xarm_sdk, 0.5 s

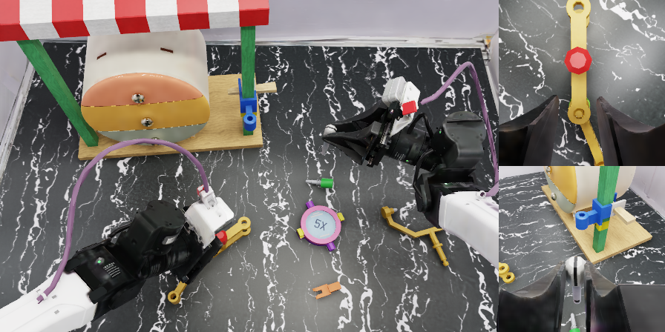R 387 -124 205, 37 93 0, 93 -37 0, 19. L 210 100 75, 46 -54 -71, -76 -65 0, 38. Camera -7 10 853, 44 1 -90, 3 -100 0
right.set_servo_cartesian([386.5, -124.2, 204.8, -17.5, -89.8, -94.0])
right.set_gripper_position(176)
left.set_servo_cartesian([210.3, 100.0, 75.2, -179.8, -45.1, -50.0])
left.set_gripper_position(361)

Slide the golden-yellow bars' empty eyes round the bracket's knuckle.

right.set_servo_cartesian([386.4, -124.2, 204.7, -23.0, -89.8, -88.4])
right.set_gripper_position(0)
left.set_servo_cartesian([217.1, 90.1, 56.5, -179.9, -45.2, -49.9])
left.set_gripper_position(362)
